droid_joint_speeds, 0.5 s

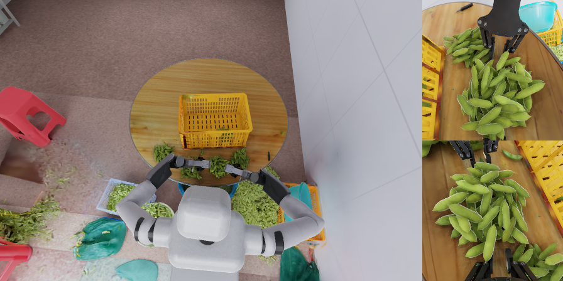R joints 35 55 -66 -99 17 19 20, 457 -106 21, 48 53 -70, 88 -27 40, 18. L joints -28 37 48 -90 9 13 -47, 469 52 23, 33 -60 -73, -91 -1 -40, 18. Camera -107 -1 1309, 51 2 -86, 9 -100 2

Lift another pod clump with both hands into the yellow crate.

[0.01, -0.05, -0.01, 0.01, -0.01, 0.03, -0.01, 0.75, -0.01, -0.04, 0.01, 0.01, 0.02, 0.02, 0.00, 0.75]
